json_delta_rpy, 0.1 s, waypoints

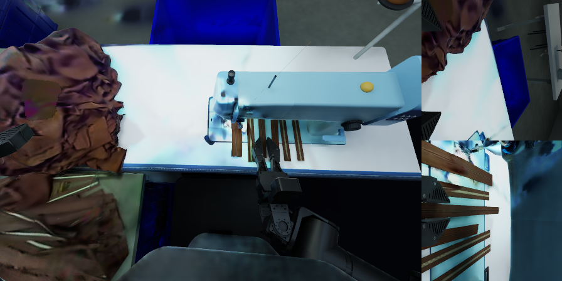R 265 -131 23, 92 -1 -39, -1 -100 0, 23. L 262 442 243, 73 -33 -59, -40 -92 1, 108. Camera 147 27 522, 23 4 -97, 3 -100 -4

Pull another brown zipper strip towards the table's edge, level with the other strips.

{"right": {"position": {"x": -2.5, "y": 0.2, "z": -2.3}, "grip": 0.34}}
